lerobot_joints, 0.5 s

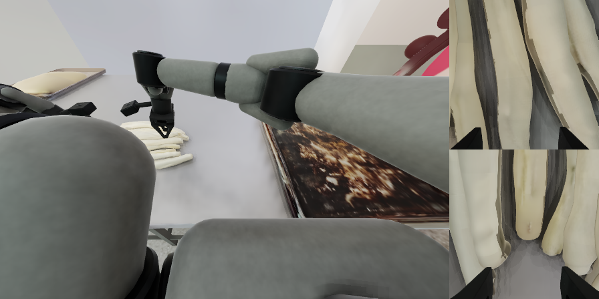R joints -80 -24 -61 -61 1 59 -76, 451 277 115, -4 19 -98, 97 24 1, 37. L joints -43 93 -40 -75 34 -28 -90, 402 486 113, 4 -48 -88, -100 -8 0, 41. Torso joints 577. Base. Camera 66 61 422, 70 0 -72, 0 -100 0
{"right_j1.pos": -79.8, "right_j2.pos": -24.2, "right_j3.pos": -61.1, "right_j4.pos": -61.2, "right_j5.pos": 1.1, "right_j6.pos": 58.9, "right_j7.pos": -75.9, "right_grip.pos": 41, "left_j1.pos": -43.4, "left_j2.pos": 92.7, "left_j3.pos": -40.0, "left_j4.pos": -75.4, "left_j5.pos": 33.8, "left_j6.pos": -27.9, "left_j7.pos": -90.5, "left_grip.pos": 45, "t1.pos": 576.8, "forward.pos": 0.0, "left.pos": 0.0, "turn_left.pos": 0.0}

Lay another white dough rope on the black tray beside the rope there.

{"right_j1.pos": -79.8, "right_j2.pos": -24.2, "right_j3.pos": -61.1, "right_j4.pos": -61.2, "right_j5.pos": 1.1, "right_j6.pos": 58.9, "right_j7.pos": -75.9, "right_grip.pos": 40, "left_j1.pos": -43.4, "left_j2.pos": 92.7, "left_j3.pos": -40.0, "left_j4.pos": -75.4, "left_j5.pos": 33.8, "left_j6.pos": -27.9, "left_j7.pos": -90.5, "left_grip.pos": 47, "t1.pos": 576.8, "forward.pos": 0.1, "left.pos": 24.0, "turn_left.pos": 0.0}
